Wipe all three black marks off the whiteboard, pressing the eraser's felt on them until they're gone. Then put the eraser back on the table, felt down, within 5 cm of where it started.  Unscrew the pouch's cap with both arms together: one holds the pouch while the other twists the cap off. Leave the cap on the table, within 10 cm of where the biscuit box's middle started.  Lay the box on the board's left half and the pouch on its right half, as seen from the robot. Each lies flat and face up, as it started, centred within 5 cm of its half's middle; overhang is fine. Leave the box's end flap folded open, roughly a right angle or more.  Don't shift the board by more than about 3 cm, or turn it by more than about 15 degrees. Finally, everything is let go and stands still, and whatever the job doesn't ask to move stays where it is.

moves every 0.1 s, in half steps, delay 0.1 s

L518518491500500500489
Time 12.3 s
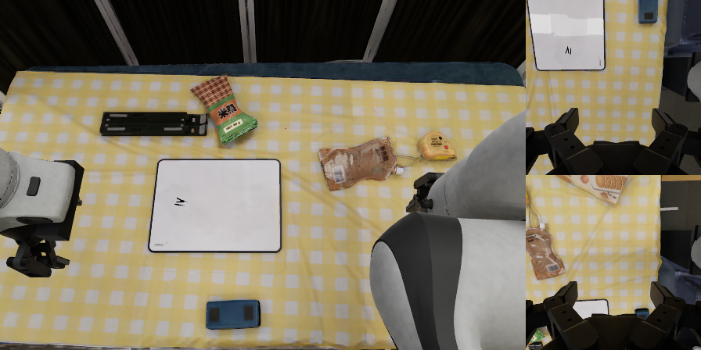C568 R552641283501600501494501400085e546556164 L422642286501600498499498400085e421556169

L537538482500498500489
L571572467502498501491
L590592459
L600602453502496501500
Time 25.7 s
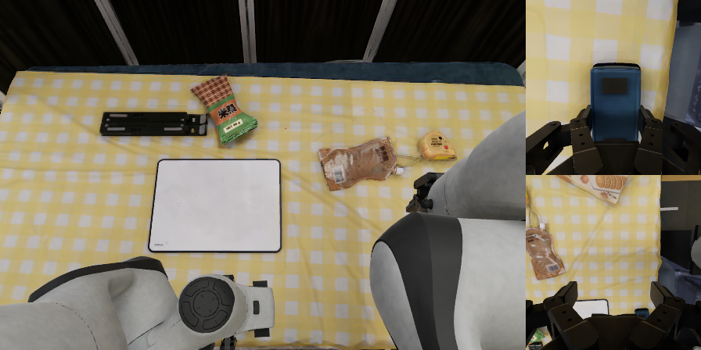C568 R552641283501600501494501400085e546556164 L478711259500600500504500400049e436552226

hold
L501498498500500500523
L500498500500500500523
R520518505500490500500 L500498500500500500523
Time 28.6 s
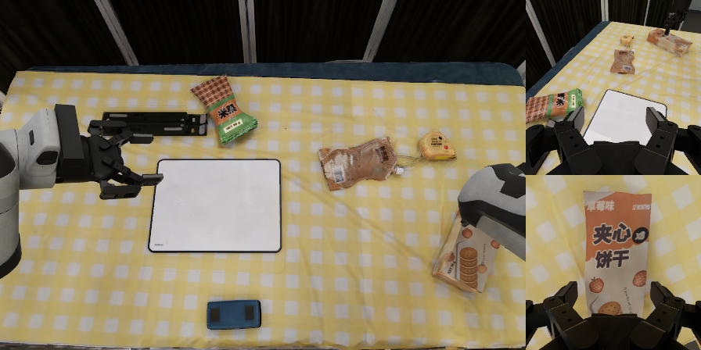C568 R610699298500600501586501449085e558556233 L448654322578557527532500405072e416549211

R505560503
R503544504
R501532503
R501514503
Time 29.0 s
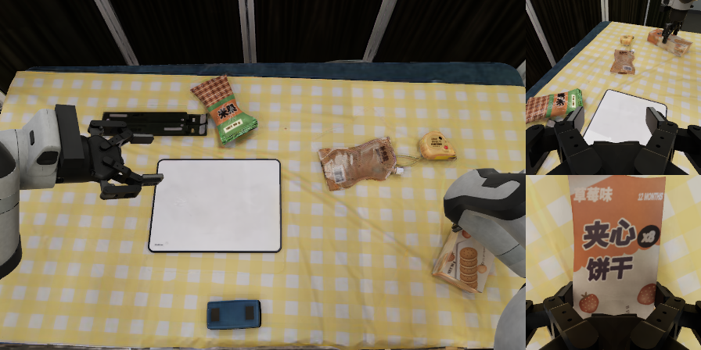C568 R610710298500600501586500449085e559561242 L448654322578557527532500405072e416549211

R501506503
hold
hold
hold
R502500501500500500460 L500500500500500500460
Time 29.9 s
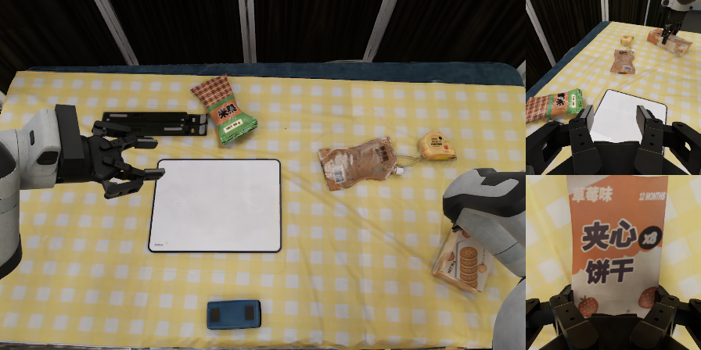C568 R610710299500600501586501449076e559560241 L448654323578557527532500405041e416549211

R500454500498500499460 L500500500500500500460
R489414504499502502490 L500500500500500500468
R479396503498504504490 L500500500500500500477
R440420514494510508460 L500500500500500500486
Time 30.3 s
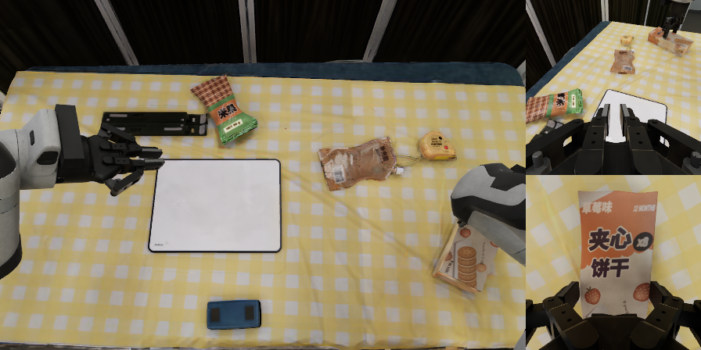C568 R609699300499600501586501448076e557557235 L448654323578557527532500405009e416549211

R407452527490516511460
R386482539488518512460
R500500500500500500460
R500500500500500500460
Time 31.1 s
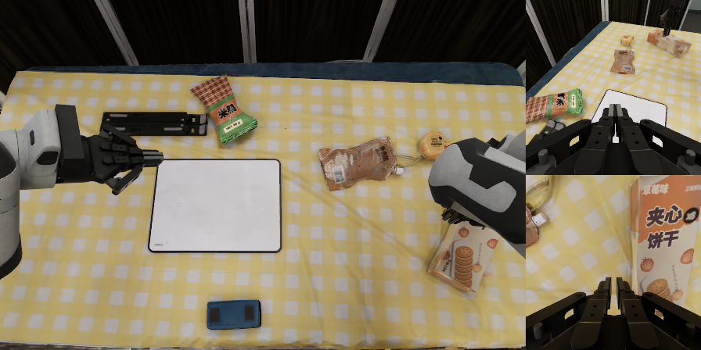C568 R591690305493600495580503441004e554553227 L448654323578557527532500405001e416549211

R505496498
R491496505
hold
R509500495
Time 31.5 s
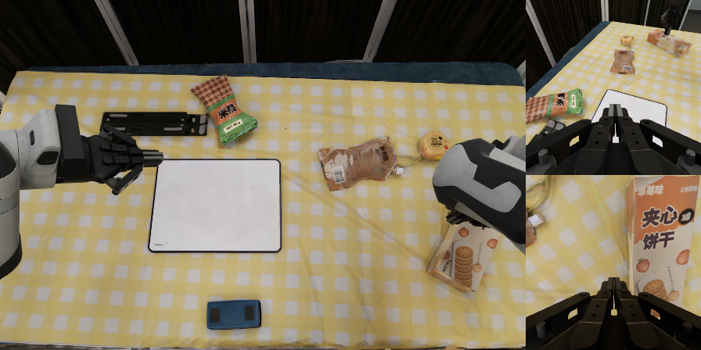C568 R592690305493600495580503441001e554553227 L448654323578557527532500405001e416549211

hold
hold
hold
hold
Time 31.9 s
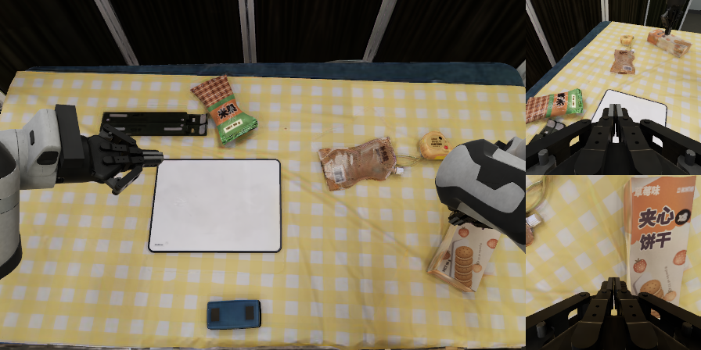C568 R593690304493600495581503441001e555553227 L448654323578557527532500405001e416549211

hold
R517508493501500498540
R533514487504498497540
R559528479506494492540
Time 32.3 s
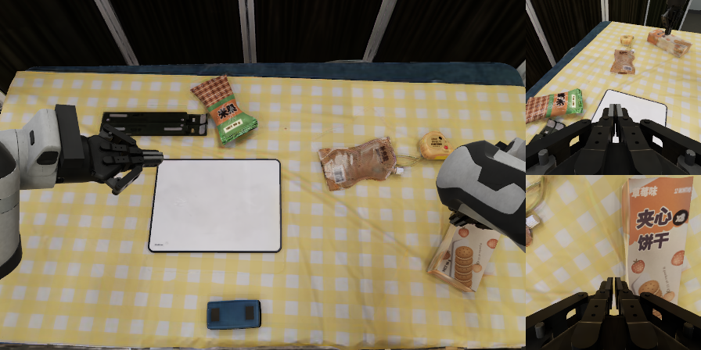C568 R594691304494600496581503441009e555553227 L448654323578557527532500405001e416549211

R571536476507492490540
R560534480506492492540
R544524486504494495540
R516508499503498499540
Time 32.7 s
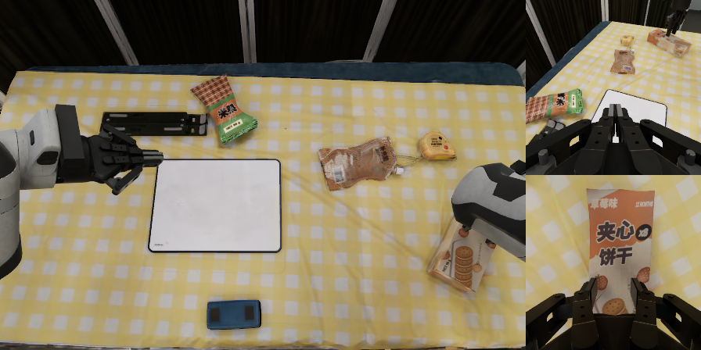C568 R607697299500600500584500445045e557555230 L448654323578557527532500405001e416549211

R504504502502500501536
R496502503500500500527
R499502502500500500518
R500502500500500500509
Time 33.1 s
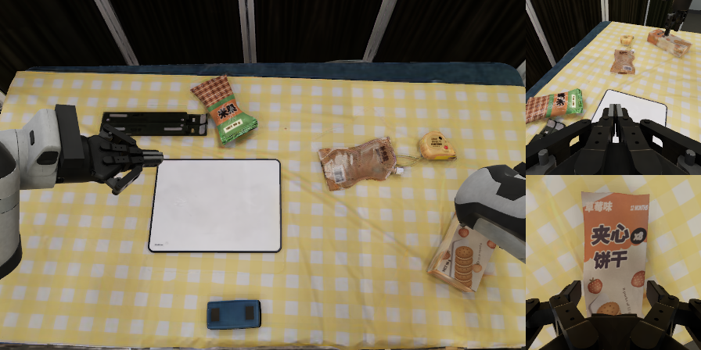C568 R608697299500600501584500445080e558555231 L448654323578557527532500405002e416549211

hold
hold
R499518502
R498536504
R501552503
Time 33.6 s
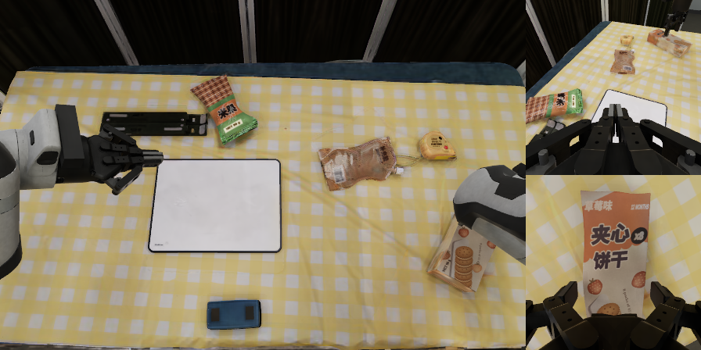C568 R608701299500600501584500445085e558557234 L448654323578557527532500405002e416549211

R503554504
R501540503
R501530503
R498512504
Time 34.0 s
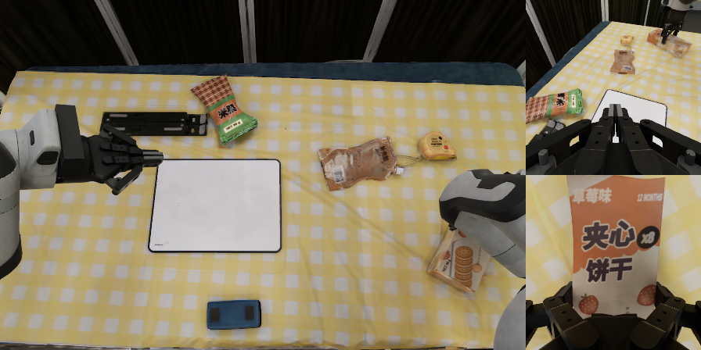C568 R608709299500600500584500445085e559560241 L448654323578557527532500405002e416549211

R501504503
hold
hold
hold
R500498500499498502460
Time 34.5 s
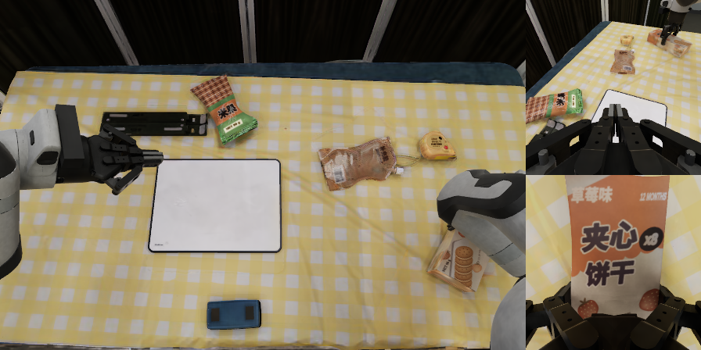C568 R608710299500600501584500445085e559561242 L448654323578557527532500405002e416549211

R500498500499498502460
R498498499499500502460
R498502499500500500460
R498500499500500500460
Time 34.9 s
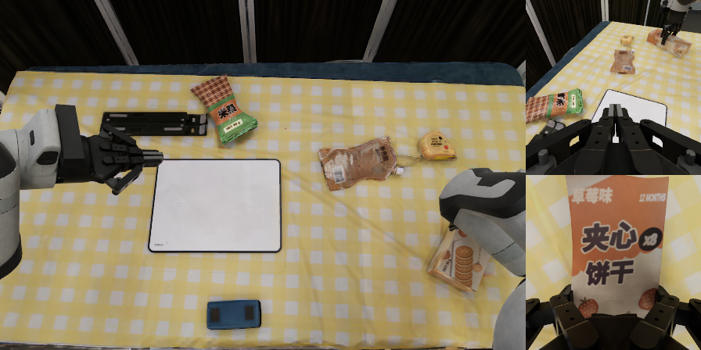C568 R608710299499600501584501446076e559561242 L448654323578557527532500405002e416549211

R498500499500500500460
R498476499
R498450499
R492416503499502502490
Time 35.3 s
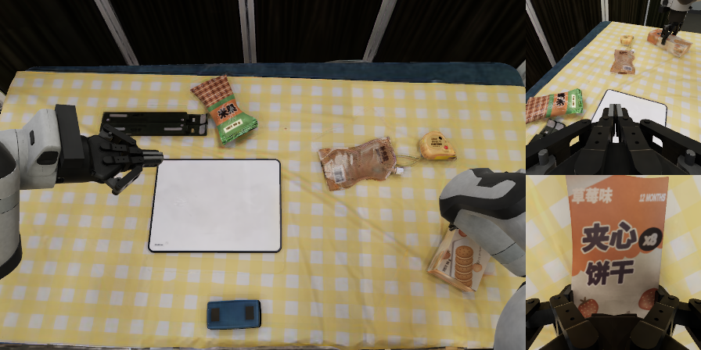C568 R608708299500600501584501446076e559560240 L448654323578557527532500405002e416549211

R485402504
R448424515493508505490
R415448526489514508490
R390476536488516512490
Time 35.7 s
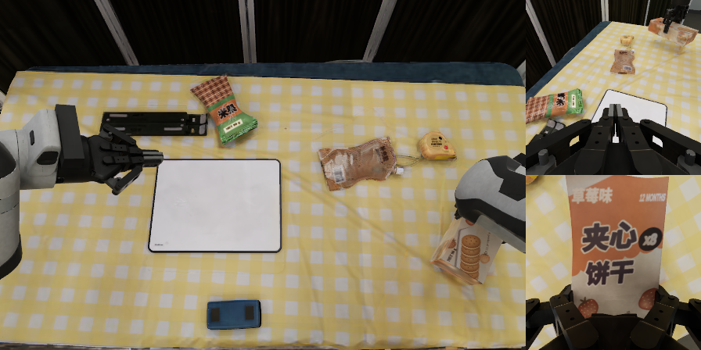C568 R598691302495600497580503441076e556553227 L448654323578557527532500405002e416549211

R390482540489518513490
R392484537489520515490
R392484541489518515490
R390484545489518515490
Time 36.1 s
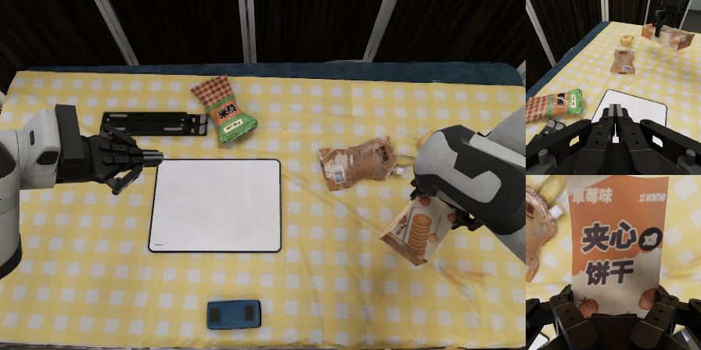C568 R577688309486599492572504431076e552553228 L448654323578557527532500405002e416549211

R391486543489520515490
R392484541489520515490
R390484540489518515490
R389484542489518515490
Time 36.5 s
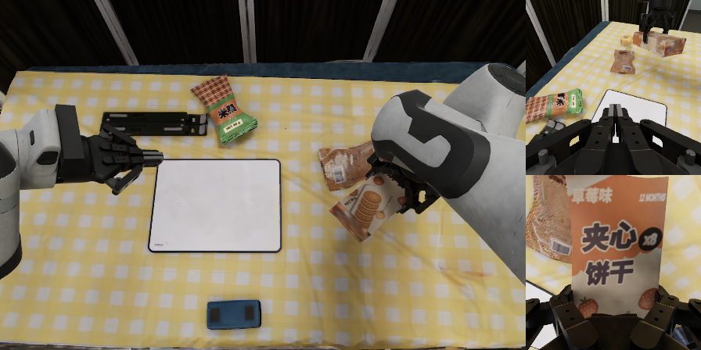C568 R550685318473595486560505420076e548555233 L448654323578557527532500405002e416549211

R389484542489518515490
R391484543489518515490
R391484543489518515490
R391484543489518515490 L517514506
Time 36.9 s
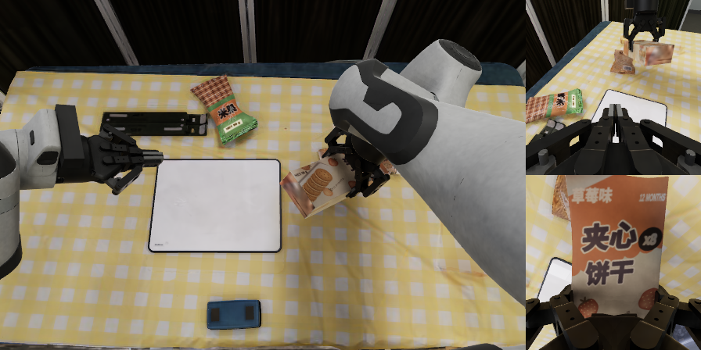C568 R530683326462591483549504413076e544558238 L448654323578557527532500405002e416549212

R389484542489518515490 L534526512
R389484542489518515490 L551542518
R391484543489518515490 L556542522
R417486536492514512490 L549536519
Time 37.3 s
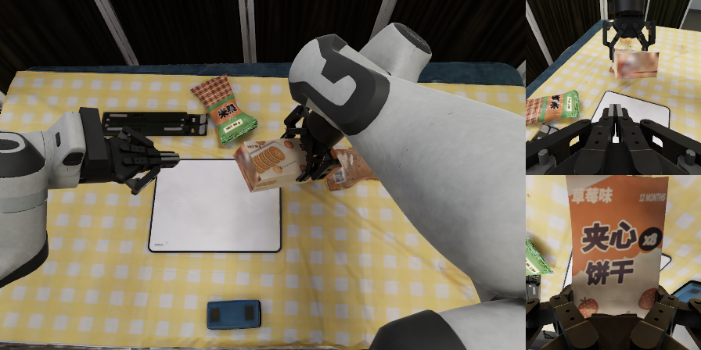C568 R503681335449584482535501406076e539562245 L457661325578557526532500405002e419549218

R441488527494510508490 L541530517
R477492511498506504490 L520516509
R494494504 L505504504
R504496500 L497496501
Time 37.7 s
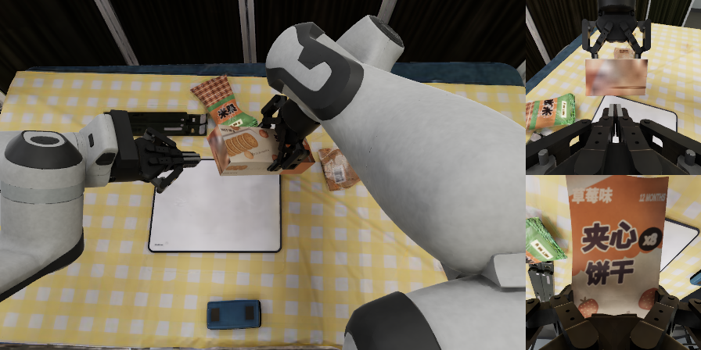C568 R495680338446582482531499405076e537565248 L463665327577557526532500405002e422550224

R504496502 L498496499
R502494501
R502496501
hold
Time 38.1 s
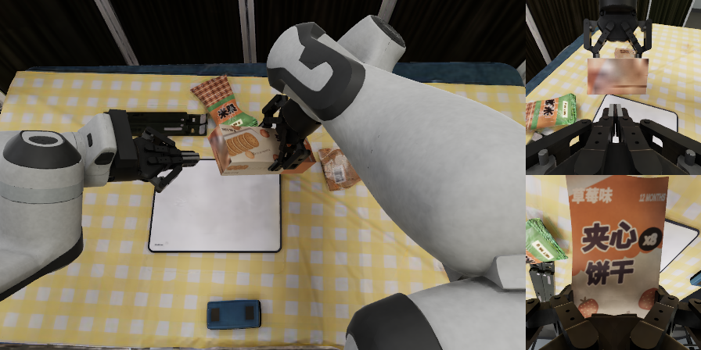C568 R496679338446582482531500405076e537565248 L462665327577557527532500405002e422550224

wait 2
L515508501
L529514500502500501499
L533520505
L524520509
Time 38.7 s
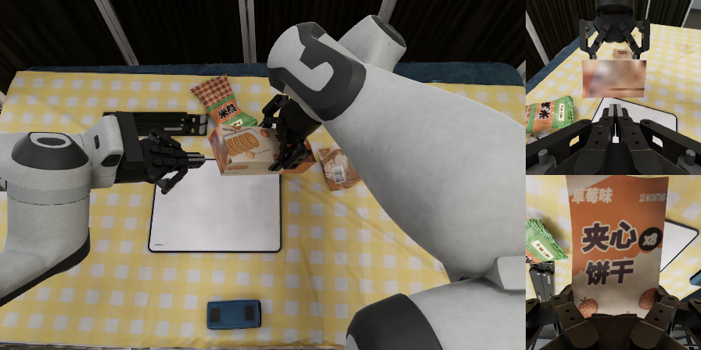C568 R496679338446582482531500405076e537564248 L467667327577557527532501405002e423551225

L513512511
L507508508
L505506504
L503504504
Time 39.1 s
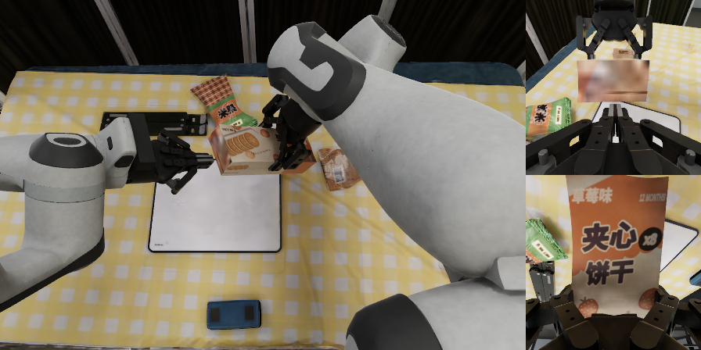C568 R496679338446582482531500405076e537564248 L469668328578557527532501405002e424551227

L505498504
L506492505
L506490505
L503490504
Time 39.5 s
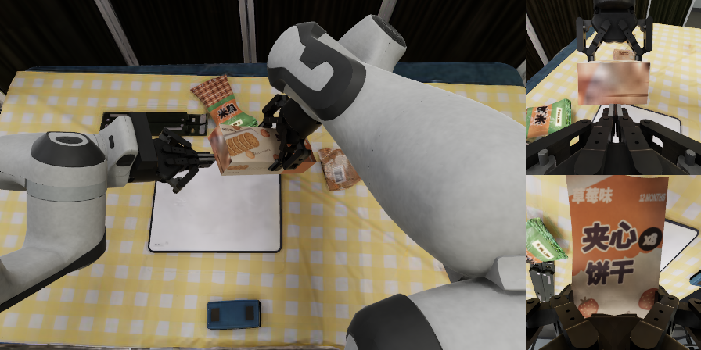C568 R496679338446582482531500405076e537564248 L469668328577557527532501405002e425551226

L502488501
L504484502
L504482502
L505482503
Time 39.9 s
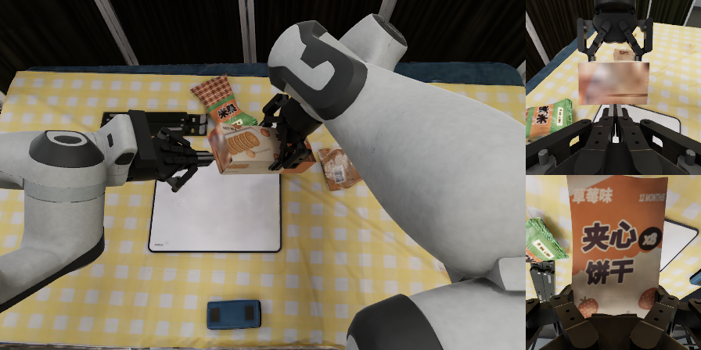C568 R496679338445582482531500405076e537564248 L469666328577558527532501405002e424551225

R498504499 L504484502
L500482500
L497482501
L496482500
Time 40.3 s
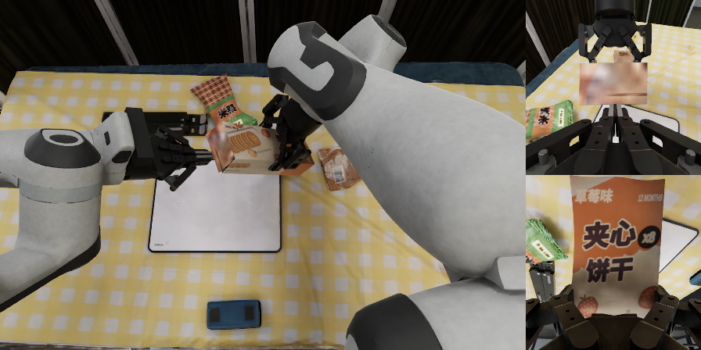C568 R496679338446582482531500405076e537564248 L468664328577558527532501405002e423550224

L494496499
L488508497
L492510498
R503496504 L496506500
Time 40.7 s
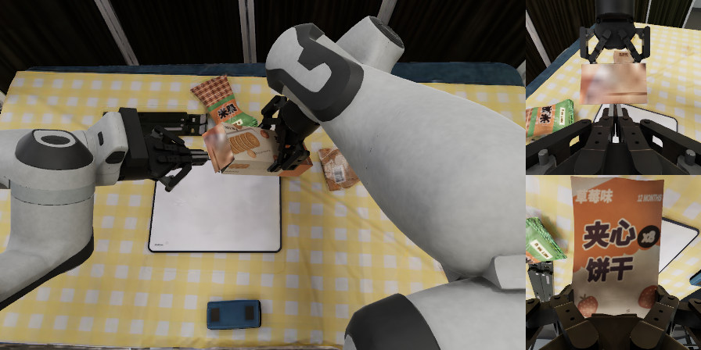C568 R495680338446582482531500405076e537565248 L467664327577558527532501405002e423550222

R504496502
hold
hold
hold
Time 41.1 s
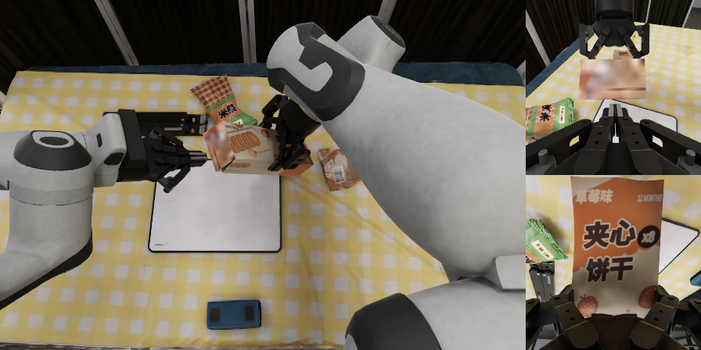C568 R496679338446582482531500405076e537565248 L466664327577557527532501405002e423550223

hold
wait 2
L510508507496498509499
L522512510492498521499
L526502510494500517499
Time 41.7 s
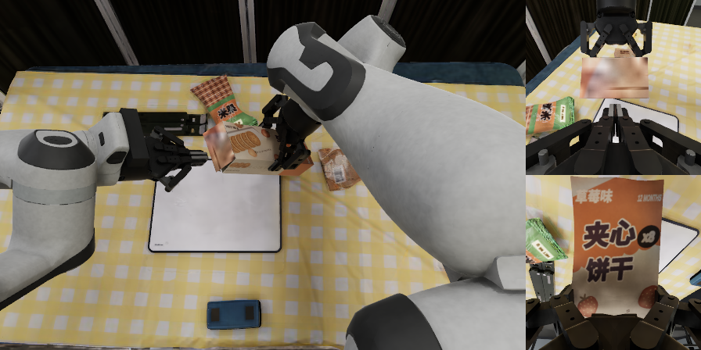C568 R496679338446582482531500405076e537564248 L467665328575561527533501406002e423550223

L517490506497500505499
L494484499
L489480495
L490470493
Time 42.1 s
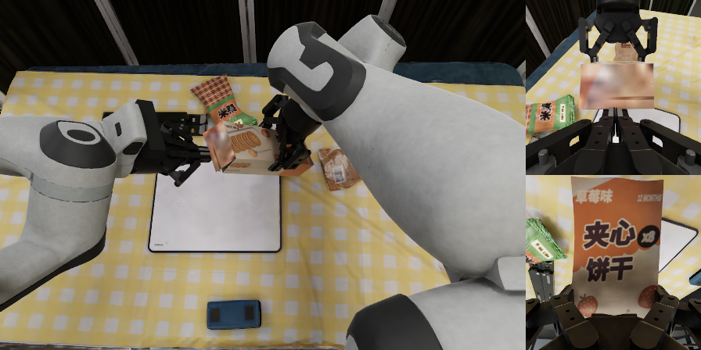C568 R496679338446582482531500405076e537564248 L469663329571565526533501406002e424550222

L492466494
L498462495
L504460497
L513462502
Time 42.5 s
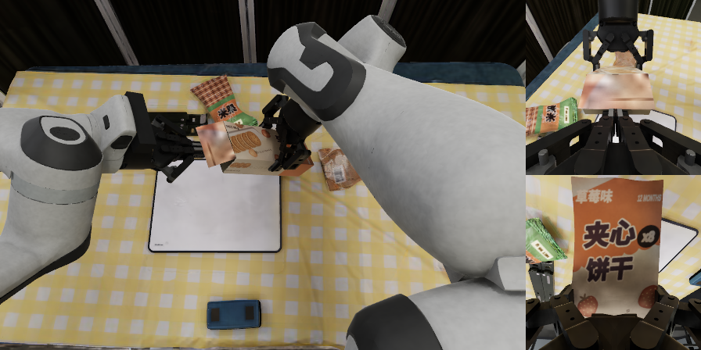C568 R496679338446582482531500405076e537564248 L468656329572565526533501406002e422549217

L521464503
L530470508
L533474509
L532482511
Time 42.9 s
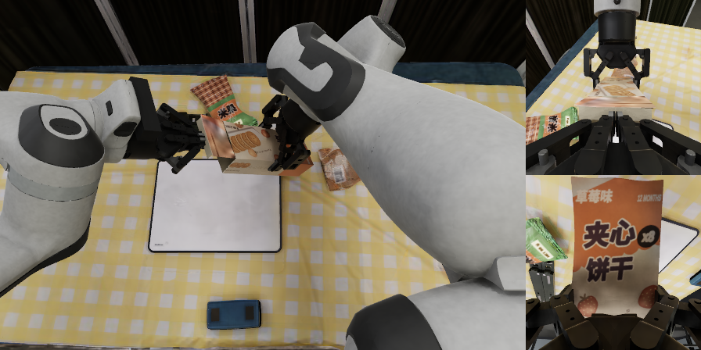C568 R496679338446582482531500405076e537564248 L473650330572564526533501406002e422549215

L533490509
L504486502
L478476494
L445470480
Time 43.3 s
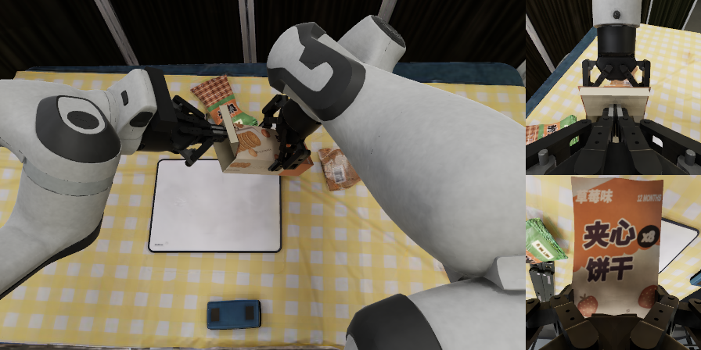C568 R496679338446582482531500405076e537564248 L476647332572565526533501406002e422549214

L434474471
L457490479
L488496492
L507502499
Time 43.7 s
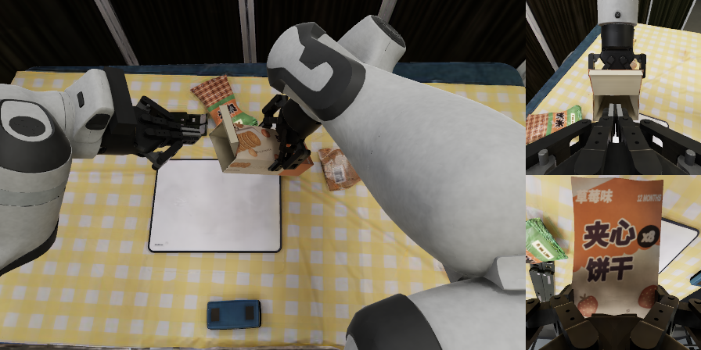C568 R496679338446582482531500405076e537564248 L467643328572564526533501406002e419548208

hold
hold
hold
hold
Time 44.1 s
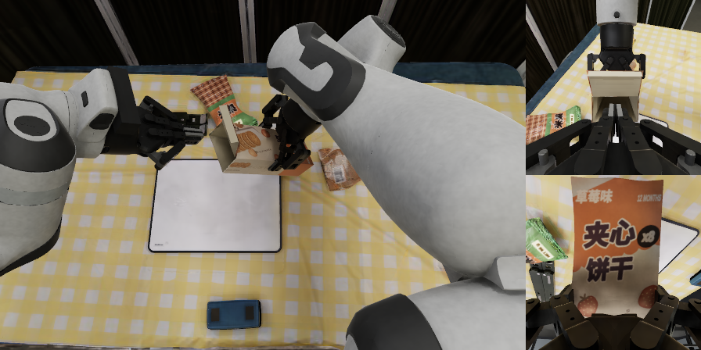C568 R496679338446582482531500405076e537564248 L467643328572565526533501406002e419548209

hold
L479502501489494499499
L460504505479488499499
R485504495504490495490 L423510512464478496499
R469508490511480492490 L405512517453470495499
R447514481518466486490 L395516516449468496499
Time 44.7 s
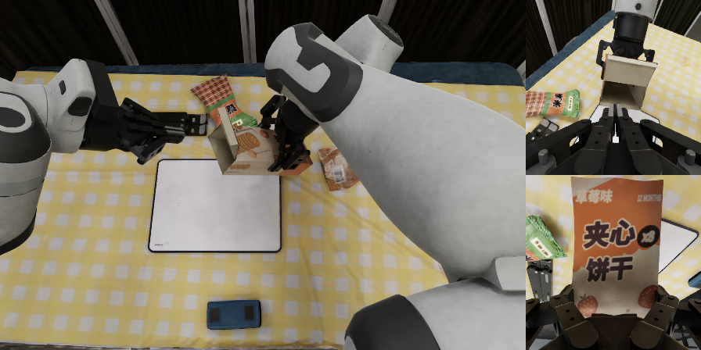C568 R493680337449584481538502407076e535564247 L454645330570568521548478415002e418549212

R438520477522458482490 L397512517447468495499
R437520474523456480490 L396514519447466495499
R439520475525456481490 L395514521447466495499
R441518476524454483490 L396512519447468495499
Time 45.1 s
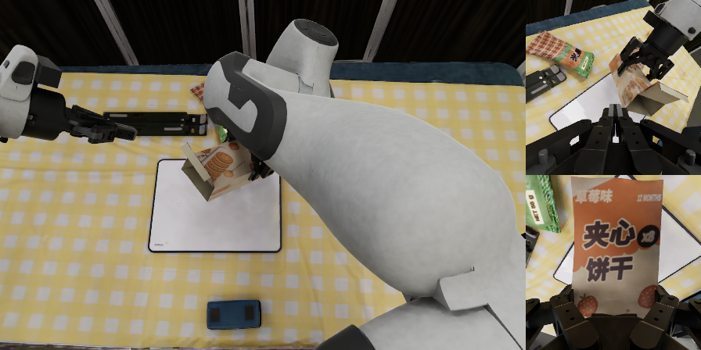C568 R481683333464591481563509423076e530565246 L435648332568572513563451440002e417550221

R441518476525456481490 L396512519447468495499
R438518477527456482490 L397514520449468496499
R436520476527456482490 L400512519452470495499
R438522477524454483490 L425508513462478495499
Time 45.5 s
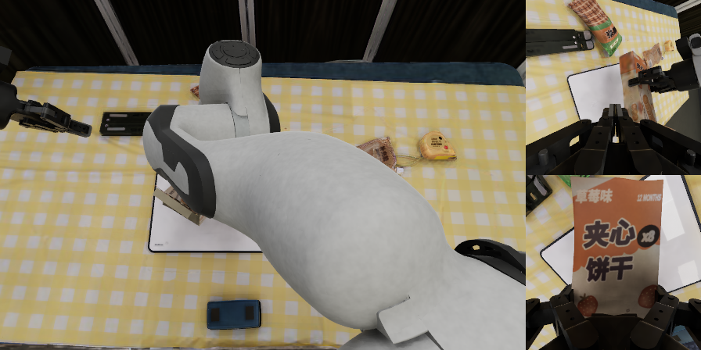C568 R466687326483598490588511454076e522565243 L411651336570572502571431486002e414555236

R439520480524454483490 L446504512472484498499
R436524481527454482490 L481500507487492500499
R434530480527454482490 L496500505
R450550485520466485490
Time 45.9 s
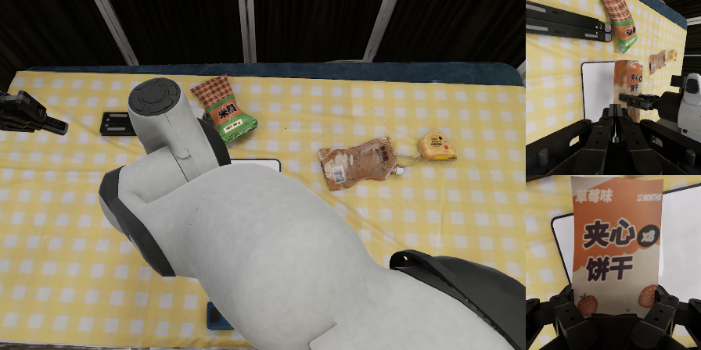C568 R454692322495600502599505484076e516567241 L404651337570571498571430499002e412558243

R467564491516478490490
R489564504509490495490
R496554503
R501534503
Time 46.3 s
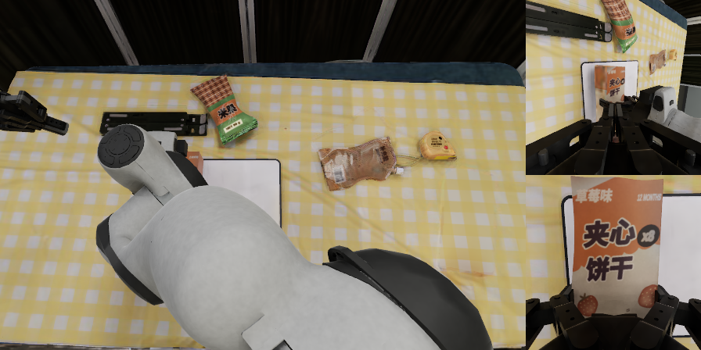C568 R448704320501600510600499498076e508572243 L404651337570571498571430499002e412558243

R498522504
R496510500
R496502500
hold
